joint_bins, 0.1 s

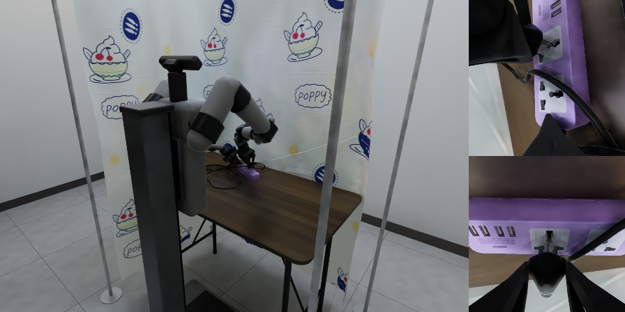R joints -49 1 -68 -72 -63 -2 -78, 513 76 62, 34 -17 -93, 40 92 -2, 33. L joints -31 27 -21 -44 -40 -63 -32, 532 155 42, 28 -77 -58, -65 29 -70, 0. Camera -645 -751 628, 73 59 -34, 63 -78 0

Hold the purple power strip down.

128 128 128 128 128 128 128 1 128 128 129 128 128 128 128 0
